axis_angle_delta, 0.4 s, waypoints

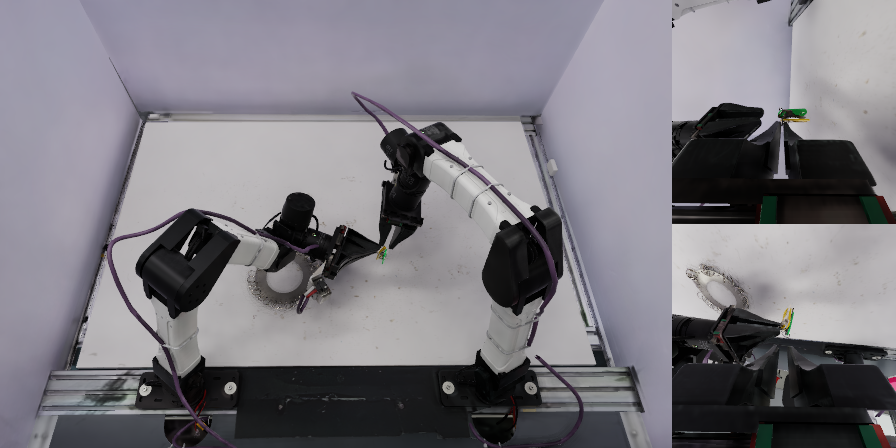R 265 -101 161, -8 22 -97, -16 -97 -20, 12. L 261 -73 122, -32 -94 -16, -2 17 -98, 3. Camera -172 9 946, 52 0 -86, -1 -100 0

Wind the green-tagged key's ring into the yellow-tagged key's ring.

right position: -0.3 -0.2 0.4; rotation: -0.27 0.62 0.73 1.4; gripper: 1.1
left position: 0.0 0.0 0.0; rotation: 0.35 -0.26 0.90 0.1; gripper: 0.0
